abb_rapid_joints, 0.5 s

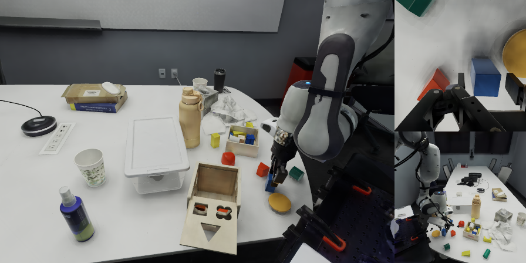R joints -10 40 -4 -151 -14 192 -35, 352 -69 57, 0 0 -100, -57 82 0, 55. Camera 180 496 611, 57 -59 -58, -70 -72 4
MoveAbsJ [-9.8,40.3,-4.3,-151.0,-13.8,192.3,-35.2], vmax, fine, tool0;
g_MoveTo 55.0;

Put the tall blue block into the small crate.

MoveAbsJ [-9.5,41.3,-4.6,-150.2,-14.8,192.4,-34.9], vmax, fine, tool0;
g_MoveTo 0.0;
